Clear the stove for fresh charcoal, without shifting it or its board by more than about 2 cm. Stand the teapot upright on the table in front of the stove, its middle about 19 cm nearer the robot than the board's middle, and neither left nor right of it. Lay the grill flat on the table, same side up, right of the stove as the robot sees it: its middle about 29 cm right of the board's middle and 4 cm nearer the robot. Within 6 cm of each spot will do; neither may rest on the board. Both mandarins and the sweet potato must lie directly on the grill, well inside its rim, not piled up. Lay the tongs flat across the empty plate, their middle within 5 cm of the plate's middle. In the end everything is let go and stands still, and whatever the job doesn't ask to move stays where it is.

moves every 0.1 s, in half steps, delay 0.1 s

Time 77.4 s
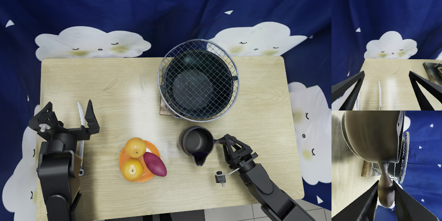C580 R562652250453524585489403521030e635607161 L447632274494536593600500506099e443644157

R502578506
R504576496492502495490
R505566492494500496490
R501546492
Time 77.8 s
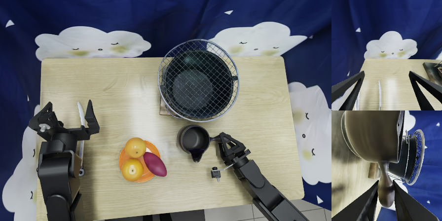C580 R563662252453524585489403521030e631612162 L447632274494536593600500506099e443644157

R503532492
R501520492496498498526
R499518492496498498526
R501518492496500498524
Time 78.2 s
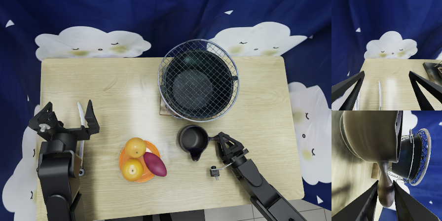C580 R563665252453524585489403521041e629614162 L447632274494536593600500506099e443644157

R501522488496500498505
R499520488
R501518490
R502514494
